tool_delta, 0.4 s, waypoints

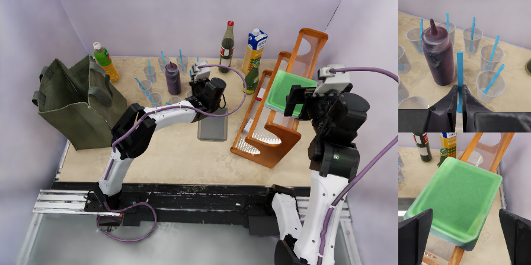R 311 522 391, 5 24 97, 100 -9 -3, 90. L -26 723 621, -39 13 91, 92 -1 40, 5. Camera 890, 0 89 46, 100 0 0

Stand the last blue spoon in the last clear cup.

R500500500500500500500 L454497501504502500495
